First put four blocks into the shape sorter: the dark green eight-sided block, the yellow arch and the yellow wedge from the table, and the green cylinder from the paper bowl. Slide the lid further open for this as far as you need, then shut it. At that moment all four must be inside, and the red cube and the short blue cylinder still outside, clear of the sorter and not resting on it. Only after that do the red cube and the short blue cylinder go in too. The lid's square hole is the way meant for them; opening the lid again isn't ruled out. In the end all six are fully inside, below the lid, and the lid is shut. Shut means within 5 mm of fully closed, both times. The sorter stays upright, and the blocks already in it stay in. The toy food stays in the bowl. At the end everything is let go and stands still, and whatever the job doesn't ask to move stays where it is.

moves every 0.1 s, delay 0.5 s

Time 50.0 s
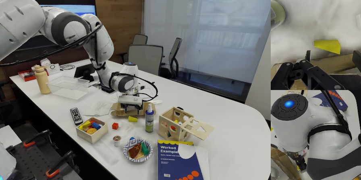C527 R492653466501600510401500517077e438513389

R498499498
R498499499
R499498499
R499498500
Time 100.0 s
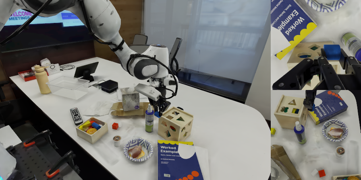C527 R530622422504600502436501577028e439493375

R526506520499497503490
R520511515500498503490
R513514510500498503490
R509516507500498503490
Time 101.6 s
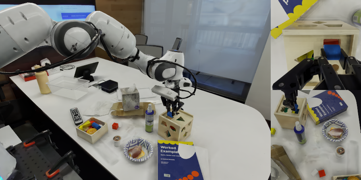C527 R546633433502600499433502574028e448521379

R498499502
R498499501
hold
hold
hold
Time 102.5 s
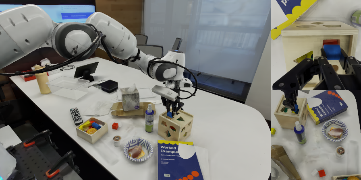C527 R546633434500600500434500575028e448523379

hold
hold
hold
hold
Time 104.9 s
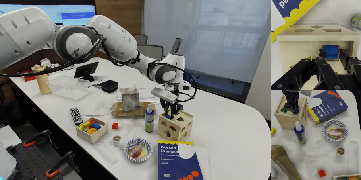C527 R544636433498600499433500574035e449524379

hold
hold
hold
hold
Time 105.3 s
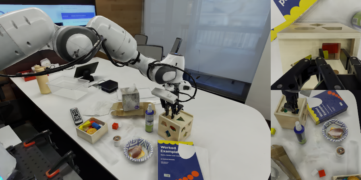C527 R546636434499600500433500574035e449525379

hold
hold
R499489500
R499479500
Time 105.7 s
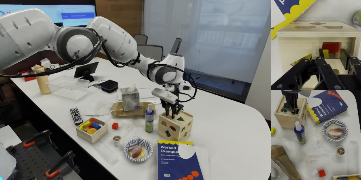C527 R546636434500600500433500574035e449525379

R499458499
R497439498
R482430498499499502513
R466428497498497503513
R449449497497495504511
R437470496496494504500
R431487495496493504500
R444496492497494503500
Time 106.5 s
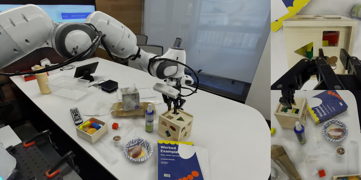C527 R549624436503600502433501574037e447519379

R446497491497494502500
R447496492498493501500
R443494494498492500500
R452493494498493500500
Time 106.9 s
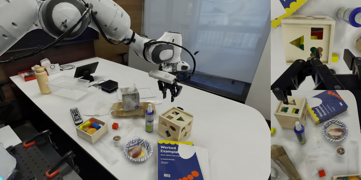C527 R538612440501600502429499571048e442505379

R450493494498493500500
R449493495498493500500
R444495495498492499500
R454495494498493499500
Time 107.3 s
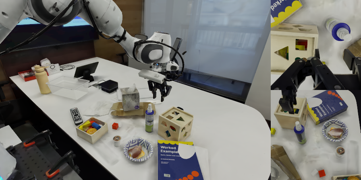C527 R526613442500600501426499567048e437496380

R453498494498493499500
R452501495499493499500
R448505496499492499500
R456503494499494499500
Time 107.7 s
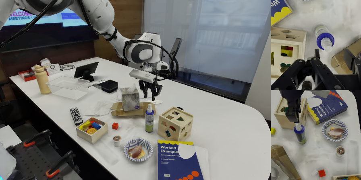C527 R516613444499600501422499563048e433490380

R457507495498493499500
R457510495498493499500
R454514496499492499500
R462510495499494499500
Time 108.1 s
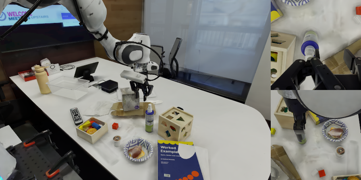C527 R504615446499600501419499558048e428486380

R463514495499494499500
R464517496499493499500
R462522497499493499500
R469518497499494499500
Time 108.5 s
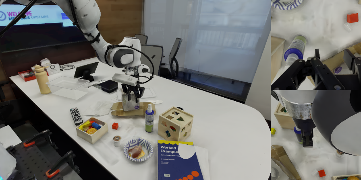C527 R491621448499600501415499552048e425484381

R469523498499494499500
R470527499499493499500
R467533499499492499500
R473526499499494499500
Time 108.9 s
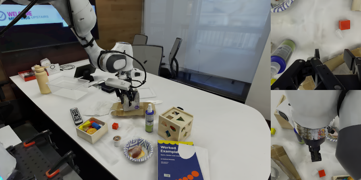C527 R482627449499600501412499547048e423484383

R478527498499495499500
R483525498499496499500
R486524498499496499500
R487522498499497499500
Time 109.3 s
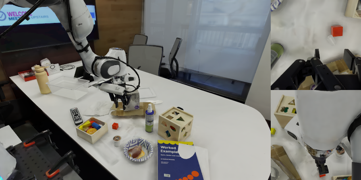C527 R473635450499600501409499542048e423486386

R489518499
R491513500
R494510501
R496509501
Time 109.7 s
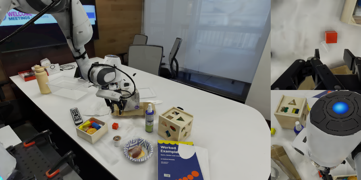C527 R468643451499600500408499538048e423491390

R497509501
R498509500
R497510500
R497508501
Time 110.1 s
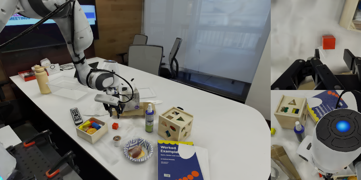C527 R466648450499600500407499537048e423494392

R498505501
R498503501
R498500501
R498500500
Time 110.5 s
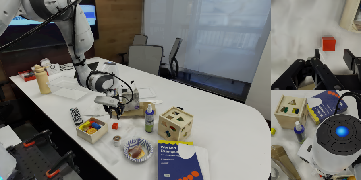C527 R465651450499600500407499537048e424496393

R497499500
R497500499
R497500499
R498500499
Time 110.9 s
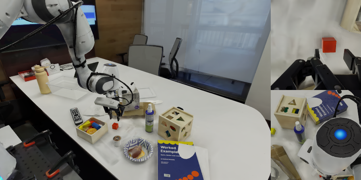C527 R465652451499600500407499537048e424497393

R499499498
R499499498
R500499498
R500499498
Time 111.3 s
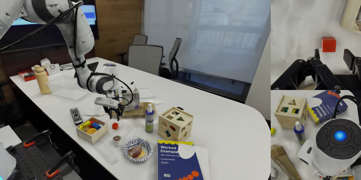C527 R465653451500600500407500536048e424497393

R500499498
R500506499
R501513501
R502523503
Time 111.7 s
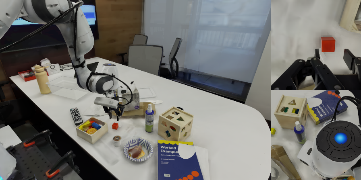C527 R465653451500600500407500537048e424497394

R503532505
R504533506
R504531506
R503525505
R502520503
R503512504
R503507505
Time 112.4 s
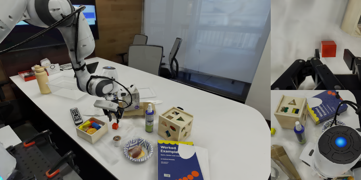C527 R464659450500600499407500537048e425501395

R504503505
R504502505
R504502505
R503502505
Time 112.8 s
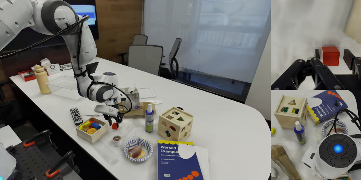C527 R464665449500600499407500537048e426506397

R503502504500500500460
R501502502500500501460
R501502500499500501460
R500501499499500501464
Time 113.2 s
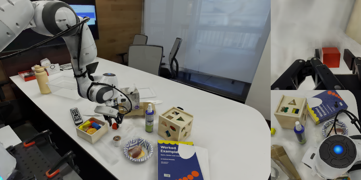C527 R464666450500600500407500537048e427507397

R499501499499500501470
R499501498499500501470
R499501498499500501470
R499501498
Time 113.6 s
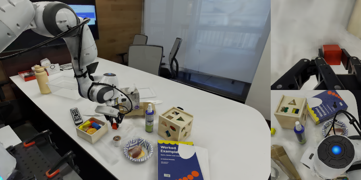C527 R465666451501600500407500537033e427508397

R499501498
R499501498
R499501498
R496495495
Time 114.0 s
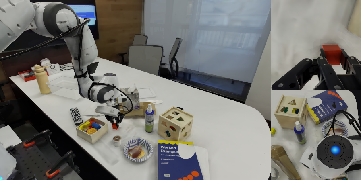C527 R465666451500600500407500537030e427508397

R494488492
R494474491
R494461490
R498444491
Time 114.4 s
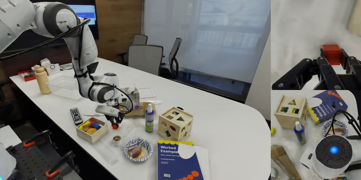C527 R465666451500600500407500537030e427507397

R502432491
R503435491
R502443489
R498461489
R495476490
R494486492
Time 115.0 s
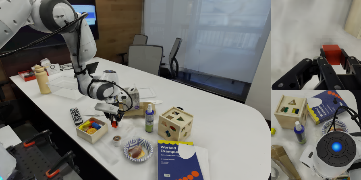C527 R465658451500600499407500537030e425502395

R495490494
R497490497
R499491500
R500494501
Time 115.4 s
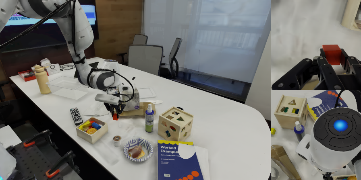C527 R467647450500600499407500538030e423493391

R500497502
hold
R501502502
R501503502
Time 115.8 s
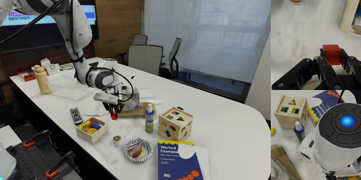C527 R466644447500600498407500537030e423490390

R501503502
R501503502
R501503502
R501503502
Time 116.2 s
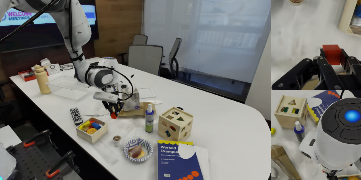C527 R465643447499600499407500536030e422489389

R501503501
R501503501
R501502501
R501501501
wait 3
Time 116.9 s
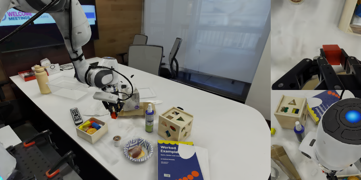C527 R465643448500600500407500536030e422489389

R509497497
R517494492500502500490
R528489484500504500490
R535485478500506500490
R535483476500506500490
R535479475499506501490
R533478474499506501490
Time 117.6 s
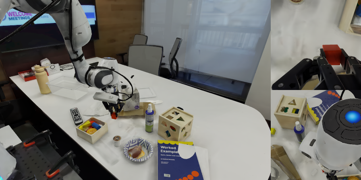C527 R467643447500600500407500537030e424489388

R533476474498506502490
R521481480498504503490
R521481480498504503490
R522481480498505503490
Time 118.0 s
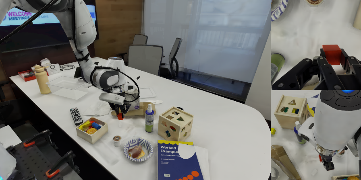C527 R479641441502600501410501543030e427489384

R527479477498506503490
R519482482499505503490
R521481481499505503490
R523481481499506504490
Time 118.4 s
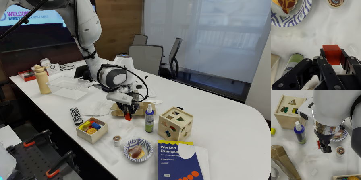C527 R489636435502600501412502547030e430487379

R527479478499507504490
R520482484499505504490
R523482486500505503490
R526483489500506503490
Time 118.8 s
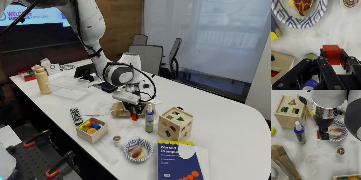C527 R498633429503600501414502552030e432486376

R532482490500507504490
R523486493500506504490
R527490500500506504490
R531494506500507504490
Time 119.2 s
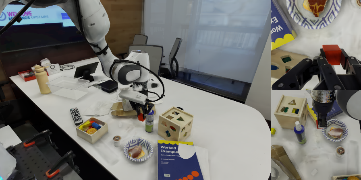C527 R507629423503600500417502556030e434486373

R537495511500508504490
R528498511500506503490
R530500516500507503490
R531502522500508503490
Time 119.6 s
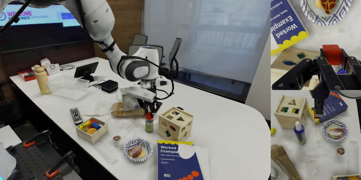C527 R517624419503600500421502561030e436487371

R536502527500509504490
R527502523500507503490
R528505525500507503490
R526507525500507503490
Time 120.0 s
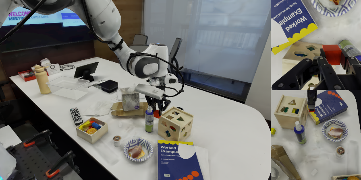C527 R527622420503600500424502565030e439492372

R526508526500507503490
R521507523500506503490
R514512519501505503490
R508515515501504503490
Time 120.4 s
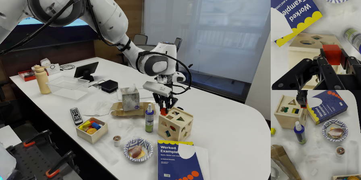C527 R537622425503600500428502569030e443500374

R504516512500503503490
R501514510500502503490
R500510509500502503490
R497508508500502503490
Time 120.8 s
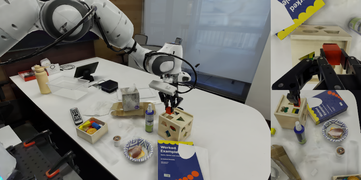C527 R544624430502600499431502572030e446510376

R495507506500502503490
R493507505500502503490
R493507505500502503490
R493505505501502503490
